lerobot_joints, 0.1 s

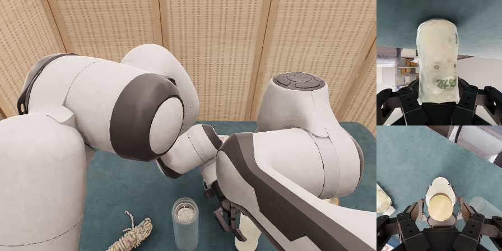R joints 2 -48 26 -165 21 119 118, 265 -120 230, 0 -1 -100, -43 90 0, 68. L joints -24 33 -5 -120 -52 95 -69, 262 -121 91, -82 -46 -33, 49 -87 0, 49. Camera -37 23 750, 73 4 -68, 3 -100 -2
{"right_j1.pos": 1.6, "right_j2.pos": -47.6, "right_j3.pos": 25.7, "right_j4.pos": -165.3, "right_j5.pos": 21.2, "right_j6.pos": 118.6, "right_j7.pos": 118.3, "right_grip.pos": 80, "left_j1.pos": -24.0, "left_j2.pos": 33.0, "left_j3.pos": -5.0, "left_j4.pos": -119.8, "left_j5.pos": -51.7, "left_j6.pos": 95.4, "left_j7.pos": -69.4, "left_grip.pos": 57}

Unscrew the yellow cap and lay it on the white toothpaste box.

{"right_j1.pos": 1.7, "right_j2.pos": -46.9, "right_j3.pos": 26.4, "right_j4.pos": -166.3, "right_j5.pos": 21.8, "right_j6.pos": 121.0, "right_j7.pos": 118.1, "right_grip.pos": 75, "left_j1.pos": -24.3, "left_j2.pos": 33.5, "left_j3.pos": -4.9, "left_j4.pos": -120.0, "left_j5.pos": -51.8, "left_j6.pos": 96.6, "left_j7.pos": -69.0, "left_grip.pos": 10}
